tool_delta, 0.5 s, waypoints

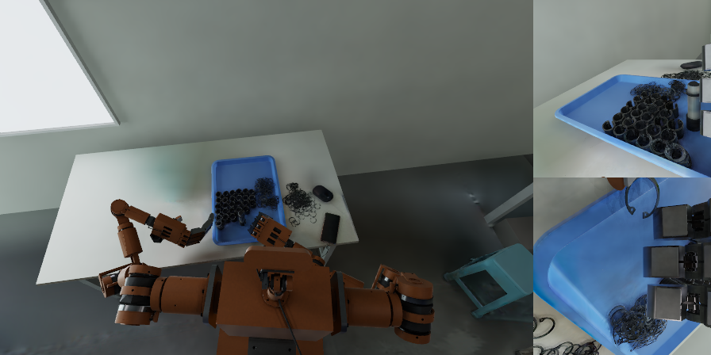R -11 1346 552, 11 95 30, 13 28 -95, 34, tips -132 -54 130, -138 -98 127, -109 -120 126, -87 -145 113. L -379 1221 594, 6 36 93, 94 -35 8, 99, tips -132 44 140, -191 157 121, -168 188 119, -138 212 108. Camera 1399, 0 83 56, 100 0 0

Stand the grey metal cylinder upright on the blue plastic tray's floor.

R506495480501500500499m500500500 L486527502490498507505i494505497m495505497r495505497
